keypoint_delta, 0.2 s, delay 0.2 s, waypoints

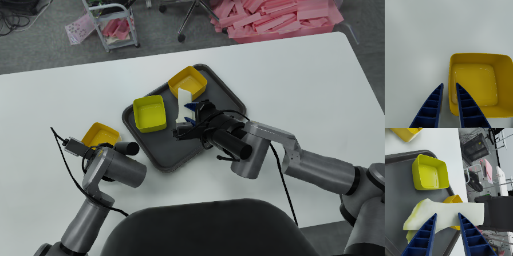R -12 725 348, -54 59 59, -2 -72 70, 37. L -338 840 231, -57 76 30, 40 -7 92, 22. Camera 904, 0 93 38, 100 0 0

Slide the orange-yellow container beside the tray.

R500500500500496503500504495 L498475501504499505500500497
